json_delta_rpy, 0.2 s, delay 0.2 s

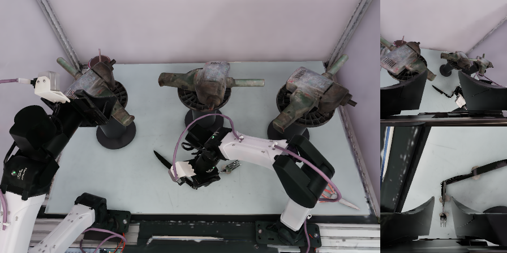R 153 -24 60, -26 39 -89, 83 55 0, 46. L 219 242 405, 97 -24 -8, -19 -90 40, 85. Camera -192 -49 967, 52 8 -85, 8 -100 -4

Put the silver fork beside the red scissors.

{"right": {"grip": 0.53}}
